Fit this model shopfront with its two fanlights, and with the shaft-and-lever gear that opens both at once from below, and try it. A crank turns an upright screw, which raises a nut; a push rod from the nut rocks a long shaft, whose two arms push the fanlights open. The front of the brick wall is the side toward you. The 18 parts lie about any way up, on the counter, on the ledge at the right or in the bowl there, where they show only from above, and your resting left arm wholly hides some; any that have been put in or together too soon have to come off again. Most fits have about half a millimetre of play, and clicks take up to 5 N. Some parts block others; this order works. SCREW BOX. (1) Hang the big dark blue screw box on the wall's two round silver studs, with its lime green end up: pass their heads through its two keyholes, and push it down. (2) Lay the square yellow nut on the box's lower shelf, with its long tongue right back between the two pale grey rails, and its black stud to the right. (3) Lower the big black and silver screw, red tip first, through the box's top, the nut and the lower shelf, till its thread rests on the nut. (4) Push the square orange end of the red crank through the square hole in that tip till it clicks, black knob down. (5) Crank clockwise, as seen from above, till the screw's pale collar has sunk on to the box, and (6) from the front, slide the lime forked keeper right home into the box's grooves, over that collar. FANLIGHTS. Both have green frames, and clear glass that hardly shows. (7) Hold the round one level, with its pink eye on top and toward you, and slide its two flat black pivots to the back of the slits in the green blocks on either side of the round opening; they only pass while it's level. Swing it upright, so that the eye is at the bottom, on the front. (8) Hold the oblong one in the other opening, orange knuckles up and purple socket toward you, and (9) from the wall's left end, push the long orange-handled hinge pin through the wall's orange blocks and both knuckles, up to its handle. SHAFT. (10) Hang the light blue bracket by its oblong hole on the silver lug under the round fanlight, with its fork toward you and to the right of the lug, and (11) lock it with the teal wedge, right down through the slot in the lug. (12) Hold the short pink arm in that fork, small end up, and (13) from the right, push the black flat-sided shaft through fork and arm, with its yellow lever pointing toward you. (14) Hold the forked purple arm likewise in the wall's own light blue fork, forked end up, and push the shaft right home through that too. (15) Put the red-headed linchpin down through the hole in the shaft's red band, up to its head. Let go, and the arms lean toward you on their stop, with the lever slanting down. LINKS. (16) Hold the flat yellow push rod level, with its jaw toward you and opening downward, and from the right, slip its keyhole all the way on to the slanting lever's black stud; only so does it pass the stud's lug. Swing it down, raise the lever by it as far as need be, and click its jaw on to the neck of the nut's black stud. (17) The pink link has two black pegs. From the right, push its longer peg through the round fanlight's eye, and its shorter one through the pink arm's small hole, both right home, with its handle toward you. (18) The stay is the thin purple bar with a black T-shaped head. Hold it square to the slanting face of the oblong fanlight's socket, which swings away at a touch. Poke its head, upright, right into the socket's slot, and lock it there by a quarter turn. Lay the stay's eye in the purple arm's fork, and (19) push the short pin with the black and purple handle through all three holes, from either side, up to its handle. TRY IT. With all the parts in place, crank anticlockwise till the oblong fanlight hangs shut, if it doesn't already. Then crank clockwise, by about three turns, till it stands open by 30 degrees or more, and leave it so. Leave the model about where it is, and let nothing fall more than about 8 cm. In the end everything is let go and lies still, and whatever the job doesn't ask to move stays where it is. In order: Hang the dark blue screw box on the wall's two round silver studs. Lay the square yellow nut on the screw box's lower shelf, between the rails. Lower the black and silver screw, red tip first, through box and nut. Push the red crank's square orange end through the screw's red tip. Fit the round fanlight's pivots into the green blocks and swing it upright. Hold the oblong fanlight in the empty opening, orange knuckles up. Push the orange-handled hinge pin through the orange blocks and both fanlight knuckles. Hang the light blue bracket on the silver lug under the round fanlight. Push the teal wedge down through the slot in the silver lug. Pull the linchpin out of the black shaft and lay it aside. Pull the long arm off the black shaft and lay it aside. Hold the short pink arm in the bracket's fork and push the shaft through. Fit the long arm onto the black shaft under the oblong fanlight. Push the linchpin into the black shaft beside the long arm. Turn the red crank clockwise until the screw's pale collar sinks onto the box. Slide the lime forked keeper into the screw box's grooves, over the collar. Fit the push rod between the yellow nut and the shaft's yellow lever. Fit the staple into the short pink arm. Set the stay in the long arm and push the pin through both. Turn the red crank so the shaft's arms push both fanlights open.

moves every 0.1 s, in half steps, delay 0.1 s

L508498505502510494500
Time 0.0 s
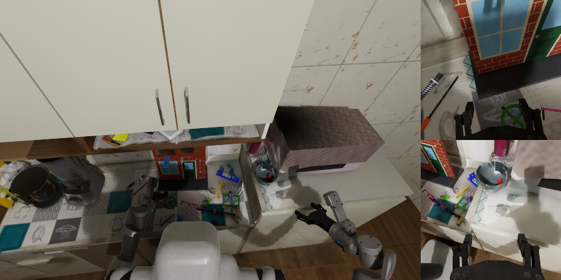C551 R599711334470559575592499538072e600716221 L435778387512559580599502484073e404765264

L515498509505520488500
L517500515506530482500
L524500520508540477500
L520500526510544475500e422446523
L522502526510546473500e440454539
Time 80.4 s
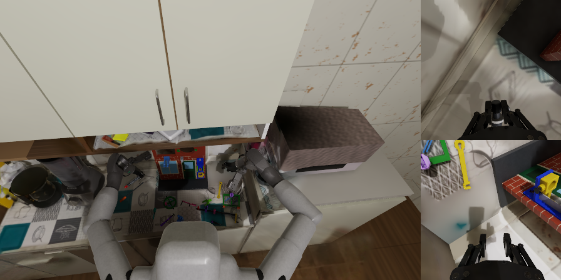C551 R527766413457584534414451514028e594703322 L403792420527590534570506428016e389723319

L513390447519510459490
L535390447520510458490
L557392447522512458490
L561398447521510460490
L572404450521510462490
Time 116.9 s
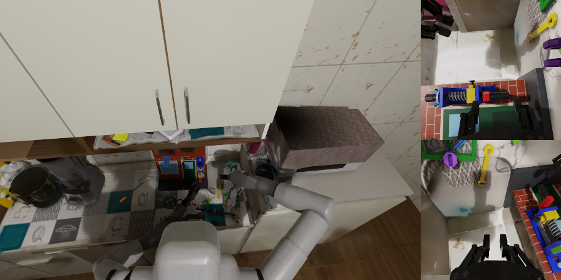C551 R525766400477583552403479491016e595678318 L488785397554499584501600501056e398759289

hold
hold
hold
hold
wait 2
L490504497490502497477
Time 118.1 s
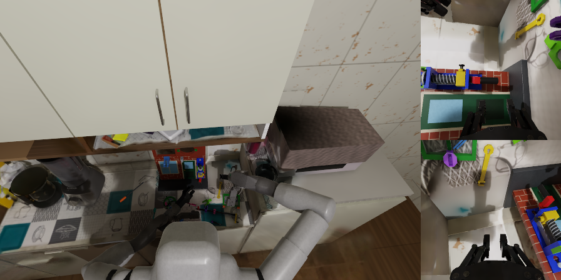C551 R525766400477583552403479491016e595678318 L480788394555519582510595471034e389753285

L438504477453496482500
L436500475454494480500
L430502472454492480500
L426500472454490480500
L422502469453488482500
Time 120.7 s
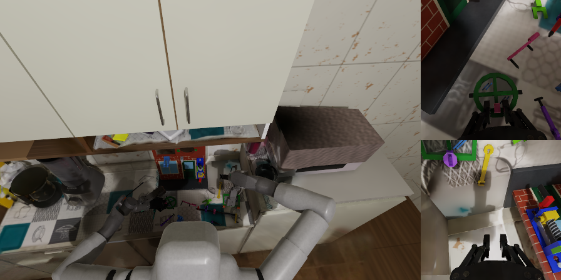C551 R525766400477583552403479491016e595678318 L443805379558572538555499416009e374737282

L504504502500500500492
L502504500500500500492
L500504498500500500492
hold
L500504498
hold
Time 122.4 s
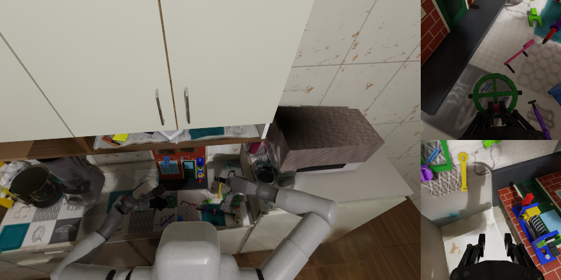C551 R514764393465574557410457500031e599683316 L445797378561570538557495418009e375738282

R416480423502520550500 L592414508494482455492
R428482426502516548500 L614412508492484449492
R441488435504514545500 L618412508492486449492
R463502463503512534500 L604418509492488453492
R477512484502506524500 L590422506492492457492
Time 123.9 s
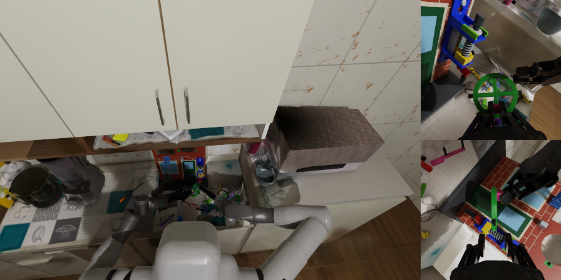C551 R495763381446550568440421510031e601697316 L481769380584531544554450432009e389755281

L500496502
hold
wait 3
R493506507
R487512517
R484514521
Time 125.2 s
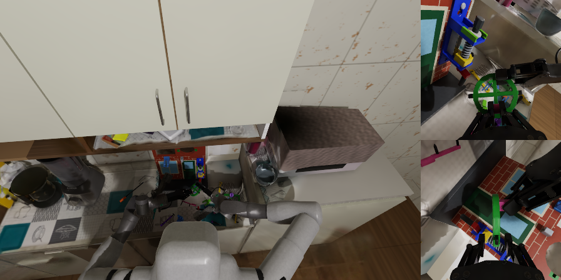C551 R490767387446549568440421509029e596699321 L481769381584531544554450432009e389755281

R493506507500500500474
R498504504500500500482
R500502502500500500493
R500502500500500500493
R500502500500500500493
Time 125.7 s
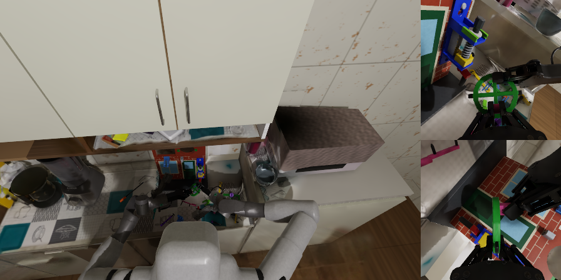C551 R488768389446549568439421509008e594700323 L480769381584531544554450432009e389755281

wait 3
L500500498500500500514
L498498498500500500512
L498498498500500500509
L494504499
L488502495
L483500493
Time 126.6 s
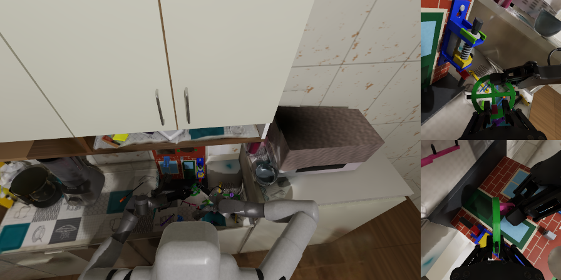C551 R488768389446549568439421509008e594700323 L480768380585530544553450432020e388754280

L473496488
L467494485
L463494485
L463494483
L477500490
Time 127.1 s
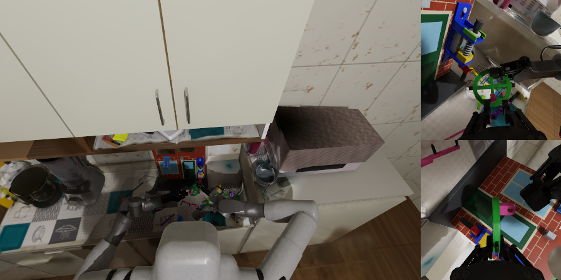C551 R488768389446549568439421509008e594700323 L473765376585530544553450432020e384751276

L490504497
L498504500
L498504500
L498504500
L498504500
L498504500
L498504500
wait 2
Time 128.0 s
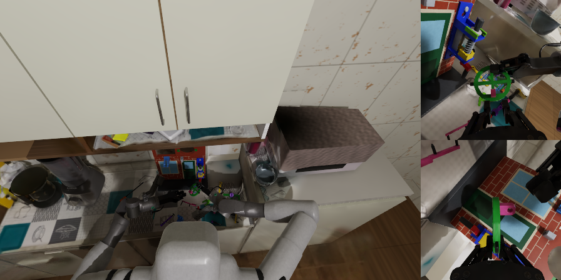C551 R488768389446549568439421509008e594700323 L472765376584531544554450432020e383750275

hold
hold
R510488499493504507493 L506476499500498500514
R518478498487510515493 L512452495500496500514
R532456501480516528493 L519416488502496498508
R541446495473520536493 L520396482502494498500
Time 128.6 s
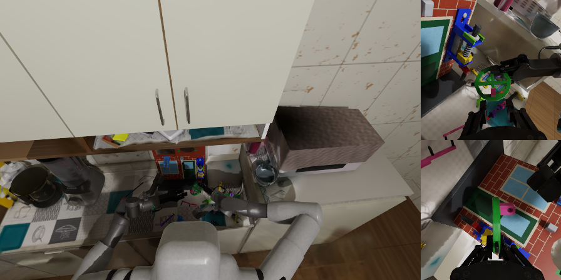C551 R492764388445550566449416521008e599700318 L473757375583532546556449434033e384751276

R544446500475520534493 L525412490504494498500
R534452497477516530493 L530438499
R526466498484512521493 L530472507e506500529
R518474502489508513493 L529492512e500494526
R508488501493504507493 L515506507
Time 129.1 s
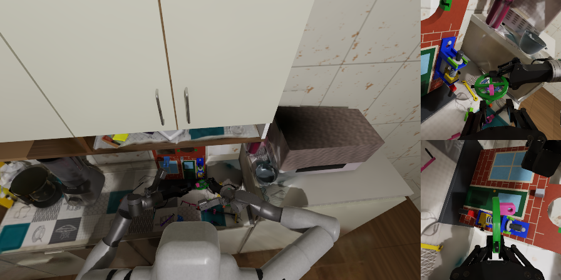C551 R500754387442550565472413542008e607700309 L479745374582531549557450435033e386753279

R504494502 L506502502
hold
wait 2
L513504507
L523508514498498500500
L527508514
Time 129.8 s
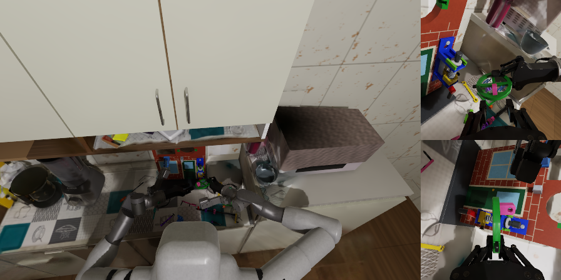C551 R500753387442549565474414543008e608700307 L482746377581531549558450436033e388753282

L527508512e508500521
L525510514e504498520
L525512516
L521508514500500498485
L515504507500500498485
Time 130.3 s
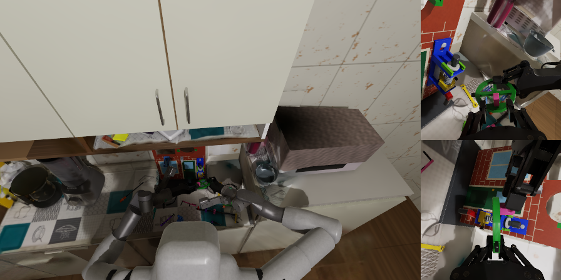C551 R500753387442549565475414543008e608700307 L488748380581531549558450436030e391754287

L510502503498500500473
L506502504500500500480
L504500502500500498492
L502500500500500500492
L502500500500500500492
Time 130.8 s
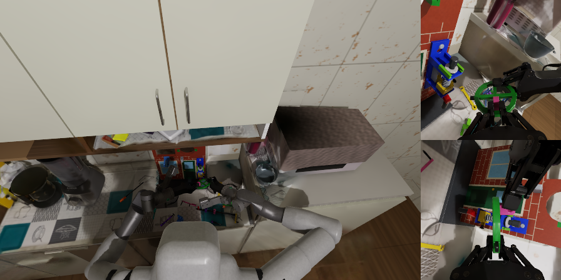C551 R501753387442549565475414543008e608700307 L490749381581531549558450436009e392755288

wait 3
R500500498500500500514
R500498496500500500512
R502498496500500500509
R506500501
R512496499
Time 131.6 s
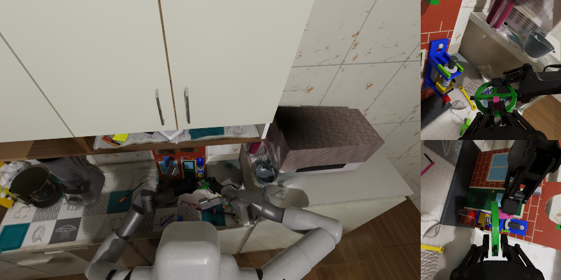C551 R500753386441549564475413543018e609700306 L490749381581531549558450436009e392755288

R517492493
R523486486
R526482480
R528480480
R530480480
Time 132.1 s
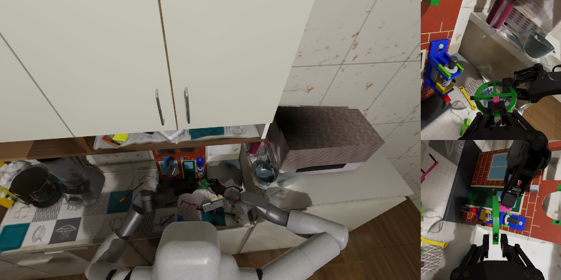C551 R504750381441549564475414543018e611699302 L490749381581531549558450436009e392755288

R521486490
R510494499
R506500502
R508500505
R508500505
R506500504
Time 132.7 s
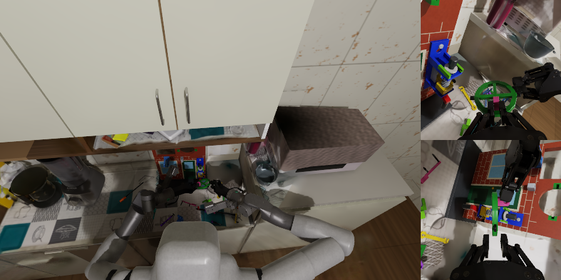C551 R506748380441549564475413543018e613698298 L490749381581531549558450436009e392755288

R506500504
R504500502
hold
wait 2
R503496514506496495500 L496496506504492496492
R504490528515492489500 L491492511510484495492
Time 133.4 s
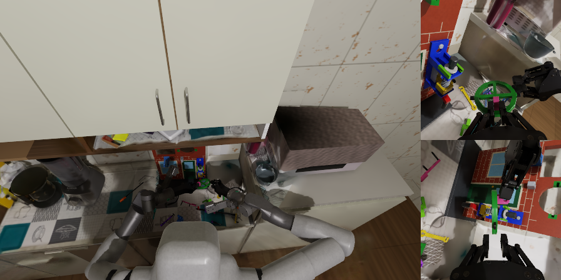C551 R507748381442549565473413541018e613697298 L489748382580529552559450436009e393756286

R504482550524484482500 L487488515519474492492
R507478565532480477500 L484482519523466490492
R512472577536480475500 L478474518523462490492
R510472577536480473500 L474462520527460492492
R509470579536480473500 L464444523526458498492
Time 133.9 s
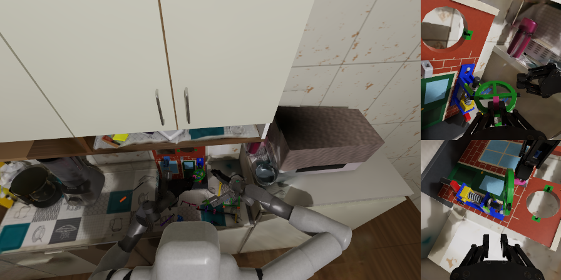C551 R509741398440542568450414508018e610695303 L482741389559509580576460449009e397761279

R510472575536480473500 L458432523522458500492
R510476567532486477500 L460418521517458509492
R507482557526488480500 L466416519510458519492
R503488538519490486500 L488432521500462524492
R502490526513494489500 L508460521490466527492
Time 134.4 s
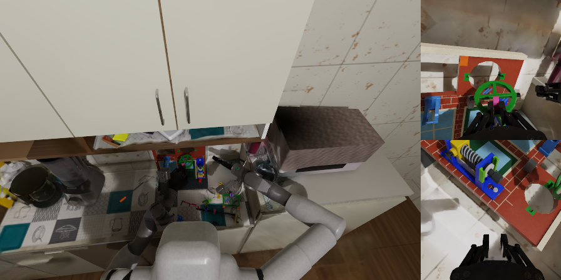C551 R511735413438535571434428478018e606693309 L470725396521507598596478481009e410765285

R499498512506498495500 L524484522482472527492
R498498504 L528500522478474526492
R496502498 L529508518482482521492
R496504498 L527508516485488515492
R496504498 L512506525491492509492e546488524
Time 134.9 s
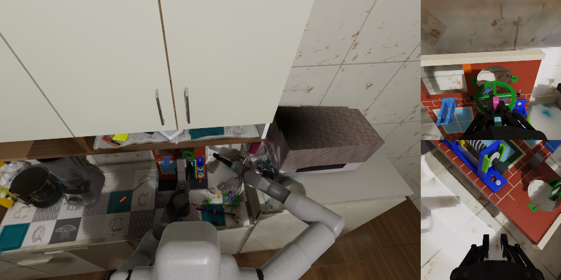C551 R512734415439534571433430476018e605692311 L474726402495525597600499505009e432764302

R496504498 L509500537
R496502498 L499500536
L497498532
L498500518
L498500504
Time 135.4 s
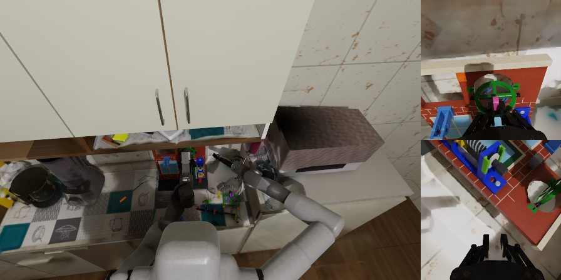C551 R511734415439534571433430476018e605692311 L475726409494526596600500506009e436762307

hold
hold
L499500508
L499498516502502498492
L499498512
hold
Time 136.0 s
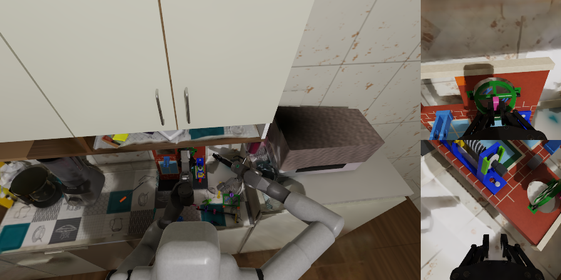C551 R511735415438534571433430476018e605692311 L474726411495525597600499505009e435761308

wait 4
L500500502
L500500504
L499500506
L497500508
L498500506
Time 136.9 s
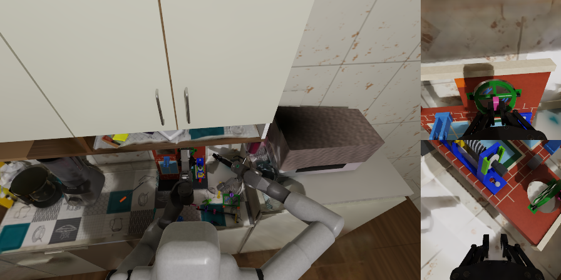C551 R511735415438534571433430476018e605692311 L474726412496525597600499505009e434761309

L498500506
L498500504
Le491494509
Le491494509
hold
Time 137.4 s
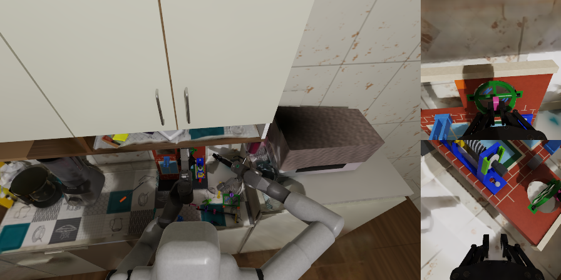C551 R511735415438534571433430476018e605692311 L474726413496525597600499505009e434760309

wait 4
L498500504
L497500508
L497500512
L499500512
L497500508
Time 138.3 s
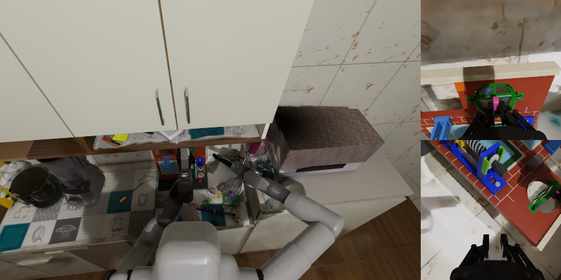C551 R511735415438534571433430476018e605692311 L474726415495525597600499505009e433759310

L498498502
hold
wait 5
L500502500508498501492
L500502498516498501492
L500506496518500502492
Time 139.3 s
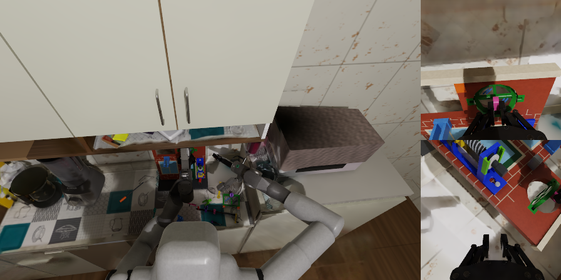C551 R511735415438534571433430476018e605692311 L474726415495522598600499505009e431760310

L500506496518500502492
L500508496518500502492
L502508496520500502492
L502508498526500502492
L502510498530500503492
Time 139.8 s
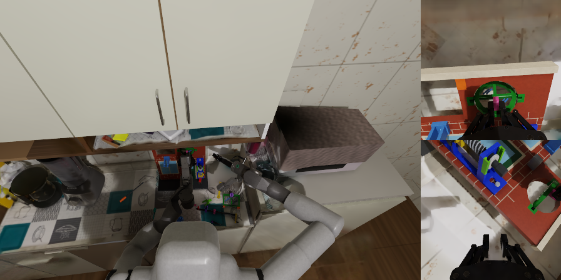C551 R511735415438534571433430476018e605692311 L474727414494500600600499506009e422761305

L502512500532500503492
L502514500534500503492
L502516500534500505492
L502518500532500505492
L502516502532500503492e507506493
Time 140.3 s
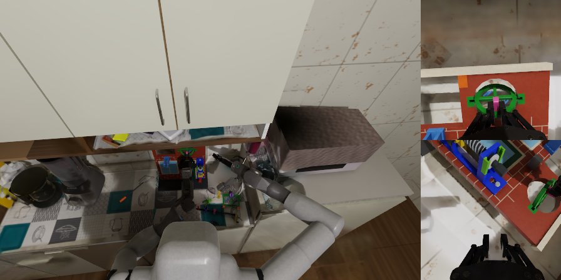C551 R511735415438534571433430476018e605692311 L474729414494472596600498506009e417762302

L502516502532500503492e514506497
L502516502530500503492
L502516502530500503492
L502518504518500502508
L501518508
